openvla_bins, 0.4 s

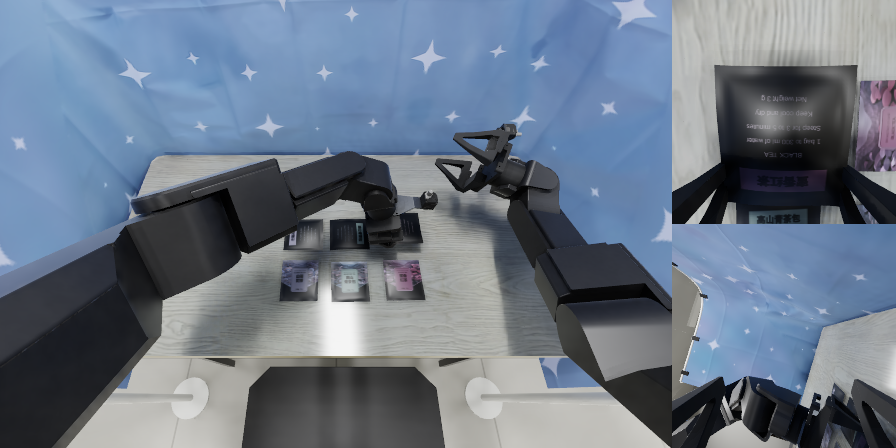R 225 -142 589, -90 -41 10, -1 25 97, 98. L 114 12 664, 28 49 83, 1 86 -51, 74. Base. Camera 610, 0 -50 -87

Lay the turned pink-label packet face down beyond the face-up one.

128 128 128 128 128 128 255 128 129 130 128 127 129 174 128 128 128
